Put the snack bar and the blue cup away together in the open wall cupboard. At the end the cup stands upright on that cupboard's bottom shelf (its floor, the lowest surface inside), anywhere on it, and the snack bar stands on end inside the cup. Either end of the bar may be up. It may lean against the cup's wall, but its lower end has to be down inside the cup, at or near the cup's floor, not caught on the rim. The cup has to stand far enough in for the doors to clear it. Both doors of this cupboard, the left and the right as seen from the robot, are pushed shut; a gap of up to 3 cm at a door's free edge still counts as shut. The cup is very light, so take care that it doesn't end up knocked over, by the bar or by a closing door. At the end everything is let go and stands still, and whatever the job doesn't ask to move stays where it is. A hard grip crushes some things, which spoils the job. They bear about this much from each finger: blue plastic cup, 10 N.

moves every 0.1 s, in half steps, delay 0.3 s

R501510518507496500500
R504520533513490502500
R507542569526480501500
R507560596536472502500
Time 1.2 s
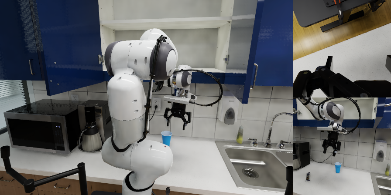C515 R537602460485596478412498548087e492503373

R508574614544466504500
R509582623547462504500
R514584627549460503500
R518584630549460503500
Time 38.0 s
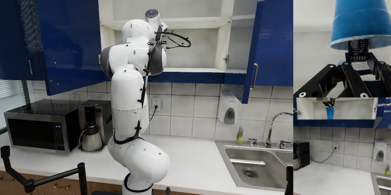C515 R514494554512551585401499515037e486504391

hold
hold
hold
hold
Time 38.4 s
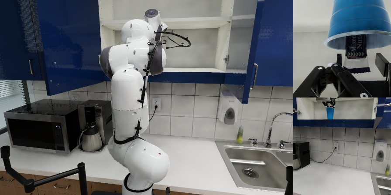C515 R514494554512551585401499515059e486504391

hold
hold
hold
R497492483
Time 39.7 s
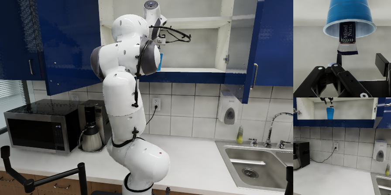C515 R509485542508549587400500509059e479504380

R386526340507490500500
R380536348505490501500
R380538356504490502500
R383538361505490504500
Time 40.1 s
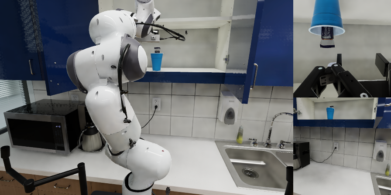C515 R494480521502543590400501502059e470507360

R382536363506492506500
R381534366505494509500
R379534370505494509500
R378534373505494509500
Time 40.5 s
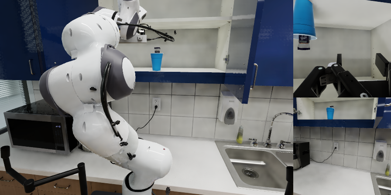C515 R474482501495541591400503493059e464516341

R379534374505494509500
R380532376505494509500
R381530378505494509500
R382530380505494509500
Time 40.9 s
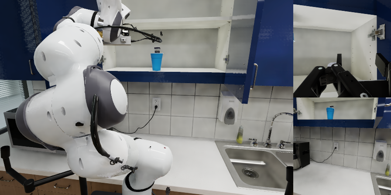C515 R453484482489539591401503487059e462527326

R398528394505494509500
R412526409503496510500
R450522444502498508500
R479516473501502509500
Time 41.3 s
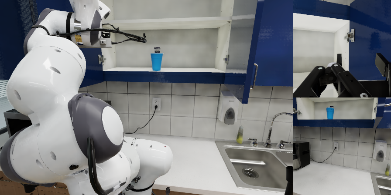C515 R433486464483537591402504481059e461539315

R501514497499502510500
R507512508499502510500
R507512508498502508500
R507508508498502508500
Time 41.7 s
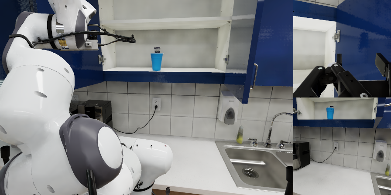C515 R423488454481535592403504478059e462546310

R505504504500502507500
R504500502501502506500
hold
hold
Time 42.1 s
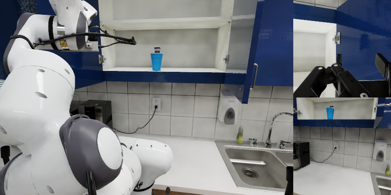C515 R424489454481536591402502479059e462547310

hold
hold
hold
hold
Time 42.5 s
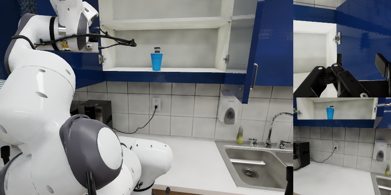C515 R424489455481536591402500479059e462547310

hold
hold
hold
hold
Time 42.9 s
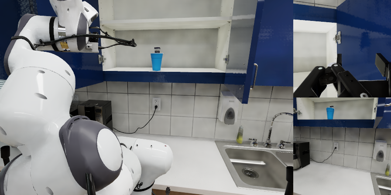C515 R424489455481535592402500479059e462547310

R472502473500500500488
R444502443500498500488
R404502404500498500473
R375504372499498498483
R360504358499500498466
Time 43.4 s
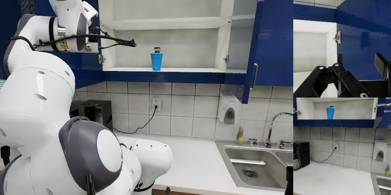C515 R423489454481535592402500479052e462548309

R359504356501502497476
R352504384501508497473
R347502413498514497483e448502522
R345500465498528497491e410476552
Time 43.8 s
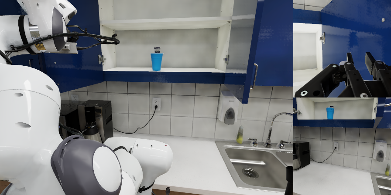C515 R406489436477533591403499476022e461555306

R346494509498540497500
R348486550498548497500
R348480574496550498500
R385474603496548498500
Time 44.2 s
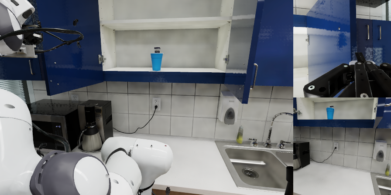C515 R383492420481532593402499480000e455560307

R421468620496542498500
R481466626495534499500
R522468625493526500500
R549474604492520502500
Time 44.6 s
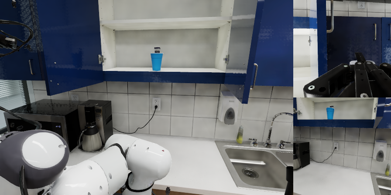C515 R362494429502531595400500502000e436557322

R562482586492516502500
R562488549494510501500
R565492522496504498500
R568496496
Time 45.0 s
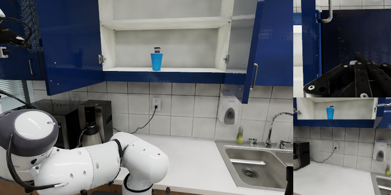C515 R364491448516532593401500516000e426552336

R573498481
R580500470499500494500
R591502468499502494500
R605502469500502493500
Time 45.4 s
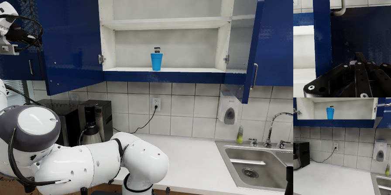C515 R372490453517534593402498519000e427551335

R616504467500504493500
R642504472501504490500
R663504476501502490500e566526425
R684506484501502490500e577524423
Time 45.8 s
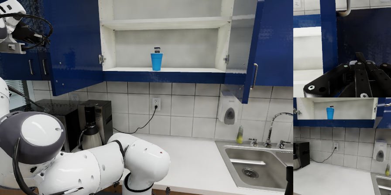C515 R382489447515535592402497518000e433552327

R696508491500500493500
R702512506499500491500
R700514517499500491500
R697514532499500491500
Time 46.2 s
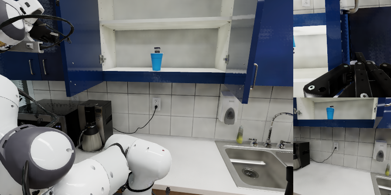C515 R403488443516534593402497518000e441555318

R695514543499500491500e560494471
R689512556499502491500e556480480
R682512565498500489500
R670510579498498489500
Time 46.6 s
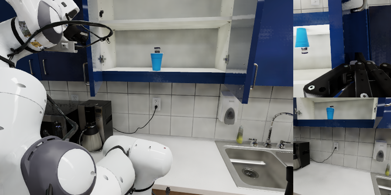C515 R431488445514534593401496517000e451556311

R661508592497498490500
R654506608497498490500
R648504621495498491500
R639502633495496491500
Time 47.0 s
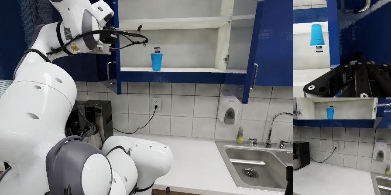C515 R458489453515533593402496517000e458553309

R632500644495496491500
R622498655495496491500
R612498666495496491500
R596492666495496491500
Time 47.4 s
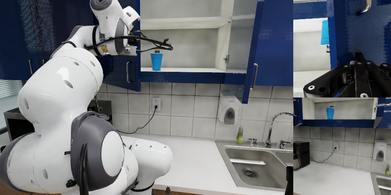C515 R480490468514532594401496516000e462541314

R583486667495496491500
R565482657495496491500
R553480648495494491500
R541478629497494490500
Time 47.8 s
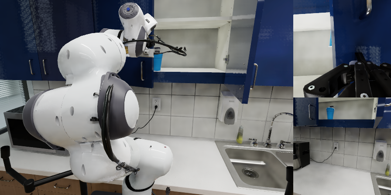C515 R497492489514532594401496516000e468525326

R535478615498494492500
R526478597498496492500
R520478584499496491500
R515478559499498491500
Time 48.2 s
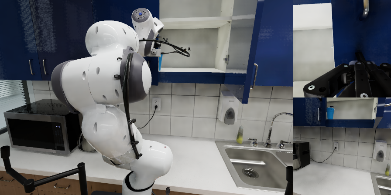C515 R504493508513534593401496516000e474513342

R509478539499498491500
R527480483499504491500
R549480435499510491500
R577484381498516492500
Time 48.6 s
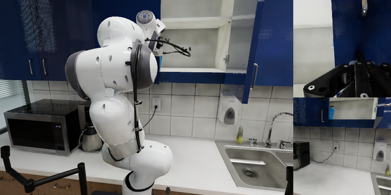C515 R507492518513534593401496515000e477509350

R597494336495522491500
R598502319495524491500
R592508316495524491500
R560514368495518491500
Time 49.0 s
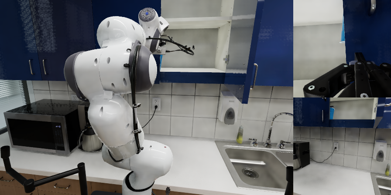C515 R514489511517533593402496519000e476510347

R533518419492510491500
R514518466492506491500
R510516489490504492500
R512512497490504492500
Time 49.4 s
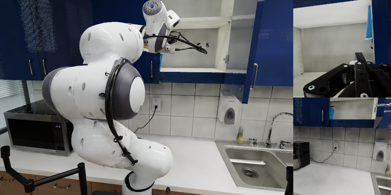C515 R525487488526532591404495529000e470519333

R513508499492504491500
R511502498493502492500e500498504
R507500500497502495500e502498503
R503498501
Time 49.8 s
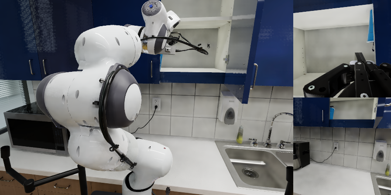C515 R526489486527533590405497530000e469521331

R501496502
R501496502
R501496502
R501496502
